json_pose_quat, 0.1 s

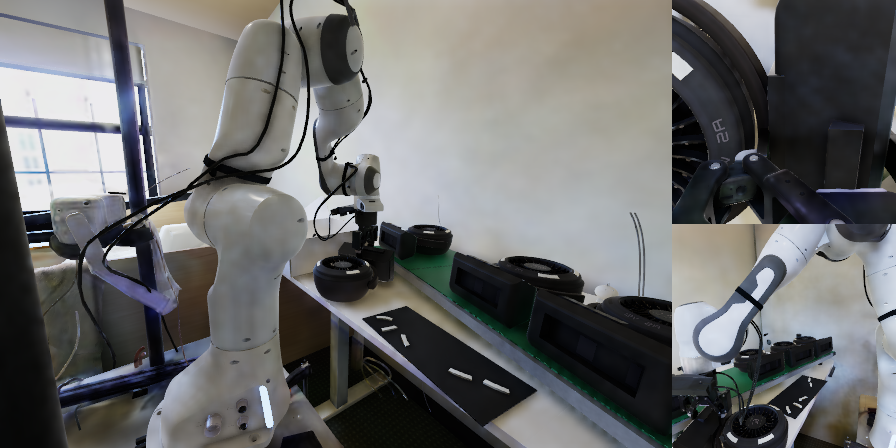R 469 311 84, 0 1 -100, 89 45 1, 78. Camera -75 -438 381, 48 85 -20, 87 -49 1
{"arm": {"position": [0.469, 0.311, 0.084], "rotation": [0.000, 0.525, 0.851, 0.004], "gripper": 0.078}}

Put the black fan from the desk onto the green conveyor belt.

{"arm": {"position": [0.470, 0.312, 0.090], "rotation": [-0.002, 0.525, 0.851, 0.001], "gripper": 0.065}}
